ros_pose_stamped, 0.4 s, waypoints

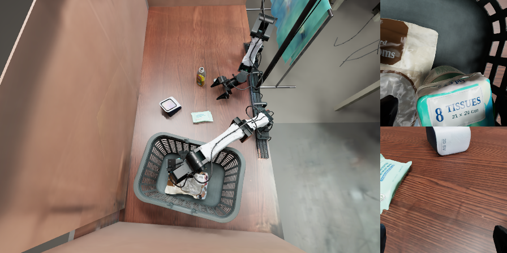R 266 47 60, 88 30 -37, 32 -95 0, 91. L 461 504 122, 31 -16 -94, 4 -98 18, 81. Camera 411 651 1072, 1 -35 -94, -100 0 -1
right_pose: {position: {x: 0.2663, y: 0.0474, z: 0.0597}, orientation: {x: -0.815, y: -0.137, z: -0.556, w: 0.091}}
right_gripper: {position: 0.0909}
left_pose: {position: {x: 0.4605, y: 0.5036, z: 0.1219}, orientation: {x: 0.984, y: 0.034, z: 0.155, w: 0.085}}
left_gripper: {position: 0.0807}

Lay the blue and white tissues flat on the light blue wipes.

right_pose: {position: {x: 0.2664, y: 0.0474, z: 0.0596}, orientation: {x: -0.815, y: -0.137, z: -0.556, w: 0.091}}
right_gripper: {position: 0.0897}
left_pose: {position: {x: 0.4594, y: 0.5017, z: 0.1234}, orientation: {x: 0.985, y: 0.035, z: 0.157, w: 0.070}}
left_gripper: {position: 0.0800}
